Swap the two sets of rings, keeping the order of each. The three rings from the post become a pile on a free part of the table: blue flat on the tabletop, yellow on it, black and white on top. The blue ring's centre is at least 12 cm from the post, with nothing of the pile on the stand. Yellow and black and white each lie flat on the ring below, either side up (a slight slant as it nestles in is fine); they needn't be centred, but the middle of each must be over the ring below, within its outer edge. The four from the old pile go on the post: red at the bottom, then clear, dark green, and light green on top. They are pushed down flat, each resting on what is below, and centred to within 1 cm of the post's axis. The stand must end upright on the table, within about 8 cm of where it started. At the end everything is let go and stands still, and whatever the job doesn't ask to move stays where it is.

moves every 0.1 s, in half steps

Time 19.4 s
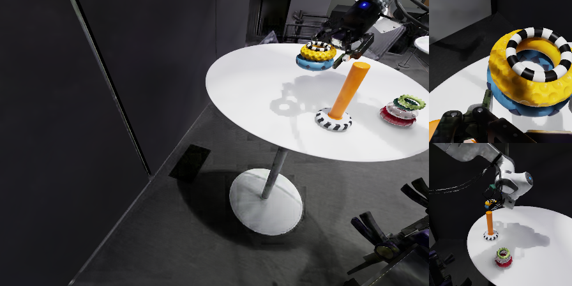C546 R571559383434566464452501588085e638459304

R441592549499508504490
R444594546497506505490
R446596546498506507490
R449600544500508506490
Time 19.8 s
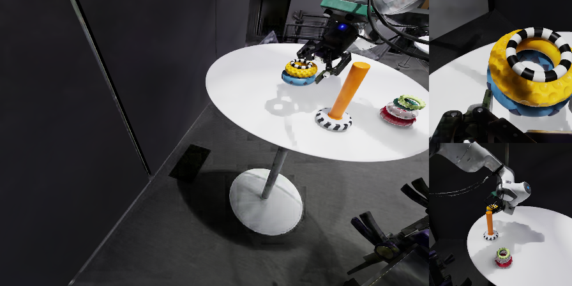C546 R566570386434566464453502588085e635465309

R451602544500508506490
R453600541500506506490
R461574536501504508490
R465566535503504508490
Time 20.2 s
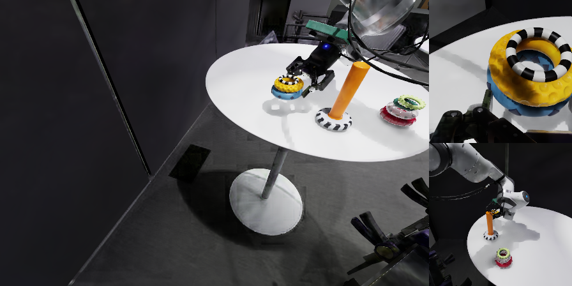C546 R561585389434566464455503589085e632475315

R471560533503504509490
R474556530503504509490
R475554525503504509490
R477546525503504508490
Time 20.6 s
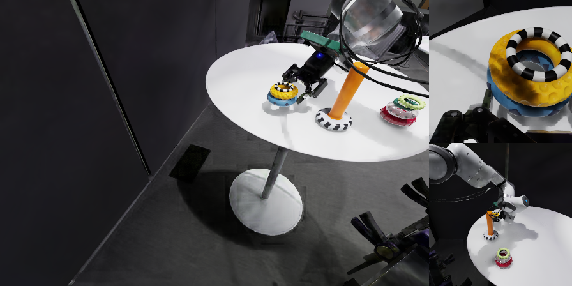C546 R560591390434566465455503589085e631480317

R478540522503504508490
R480534522503504508490
R482532521503504508490
R482532521503504508490
